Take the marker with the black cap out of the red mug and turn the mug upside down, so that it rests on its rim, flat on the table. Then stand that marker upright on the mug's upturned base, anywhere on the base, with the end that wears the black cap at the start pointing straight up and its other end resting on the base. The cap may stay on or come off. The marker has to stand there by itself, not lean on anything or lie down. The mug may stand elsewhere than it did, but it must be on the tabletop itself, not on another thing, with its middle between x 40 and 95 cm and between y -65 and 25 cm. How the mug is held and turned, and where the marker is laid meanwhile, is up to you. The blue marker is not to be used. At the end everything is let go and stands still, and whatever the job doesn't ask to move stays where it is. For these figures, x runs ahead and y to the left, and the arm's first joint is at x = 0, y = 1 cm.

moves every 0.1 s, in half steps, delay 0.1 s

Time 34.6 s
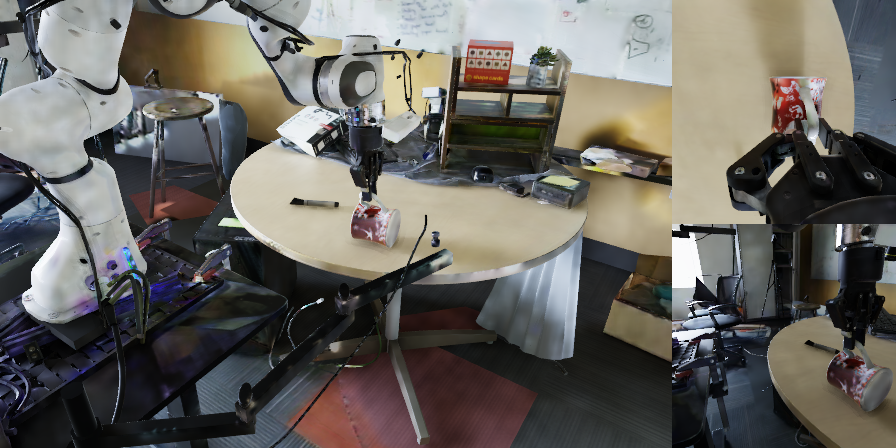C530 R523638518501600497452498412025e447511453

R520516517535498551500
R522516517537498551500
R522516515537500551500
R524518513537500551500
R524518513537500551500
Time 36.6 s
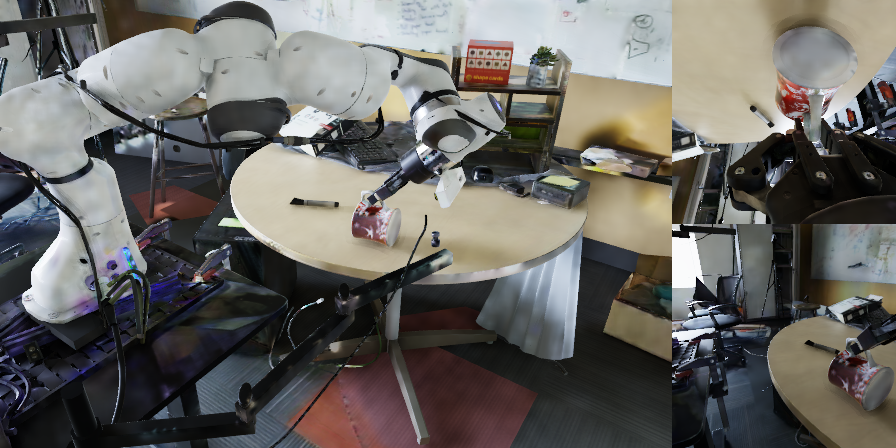C530 R526641520437570534453501412025e468551447

R500496498
R500494498
R498494498
R498496498
R496496496
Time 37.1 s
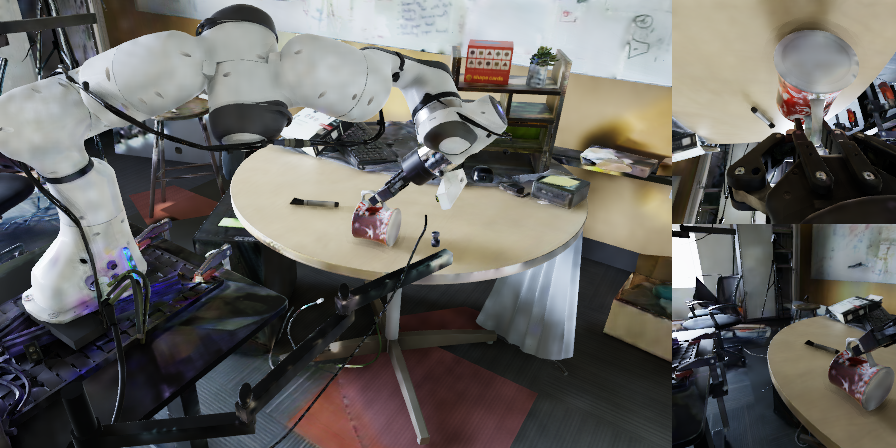C530 R526640521438570534453501412025e468551448

R498496496
R496496496
R496498498
R496498498
R496500498
R494502498
R496502498
R496502500
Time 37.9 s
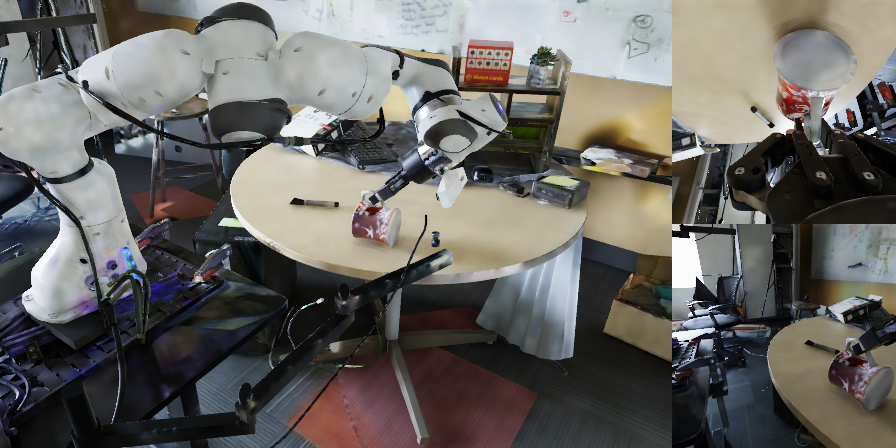C530 R526640520437571533453500412025e468551448

hold
hold
hold
hold
hold
R502502500500502500474
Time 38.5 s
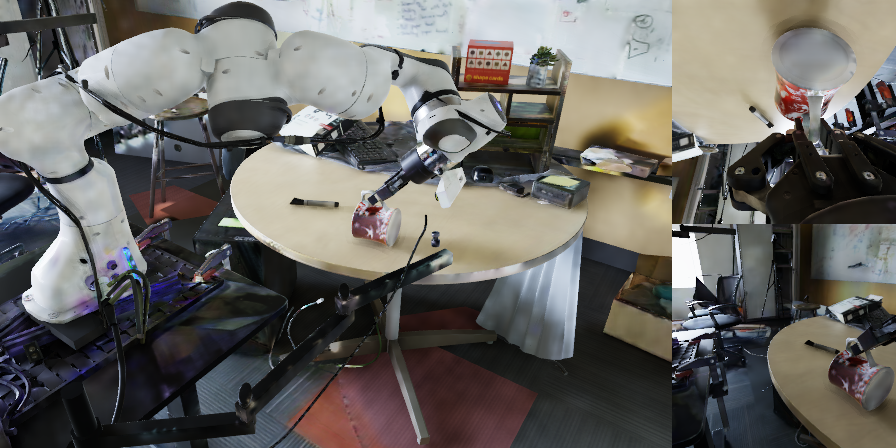C530 R526640520437571533454500411025e468550448

R502500500500502500474
R502502500500502500478
R502500500500502500486
R498498504498502496486
R492496506496502492486
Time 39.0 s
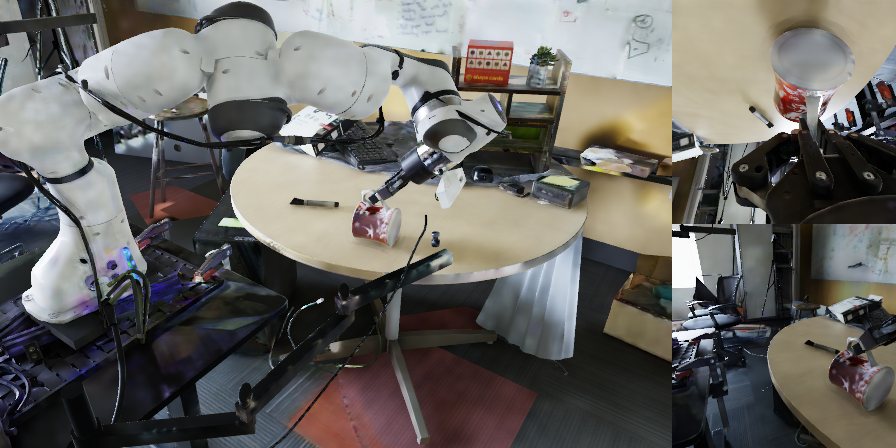C530 R526640520437571533453500412014e467549447

R482490511491502480490
R471486517485502472490
R457484521477500461490
R447482520471498455490
R441486518467496449490
